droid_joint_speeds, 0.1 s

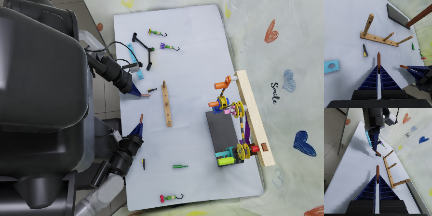R joints 18 -33 41 -104 62 -22 -75, 174 24 51, 40 87 -29, 75 -13 65, 9. L joints 34 56 -33 -130 -15 17 11, 185 171 48, 63 -41 -66, -3 -86 51, 9. Camera 254 -169 970, 3 27 -96, 99 -12 0

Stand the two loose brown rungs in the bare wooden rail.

[0.03, 0.00, -0.02, -0.24, 0.57, 0.14, -0.58, 1.00, -0.11, 0.01, 0.14, 0.01, 0.75, -0.02, -0.63, 1.00]
